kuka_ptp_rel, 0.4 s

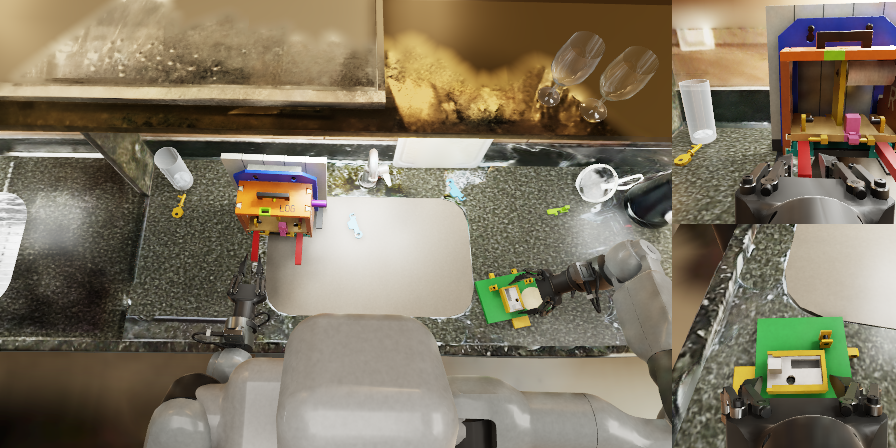R joints -46 -8 -18 81 30 36 -73, 272 -492 28, -11 48 -87, 98 22 -1, 78. L joints -68 74 157 -138 -6 11 -16, 347 190 111, 97 -2 -26, -2 -100 0, 31. Camera 50 -5 1217, 33 -1 -94, 1 -100 1

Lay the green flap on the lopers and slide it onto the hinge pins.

R: PTP_REL {A1 -1.31, A2 -0.17, A3 1.09, A4 -0.17, A5 0.41, A6 0.45, A7 0.17}
R: GRIP(51.6)
L: GRIP(31.5)
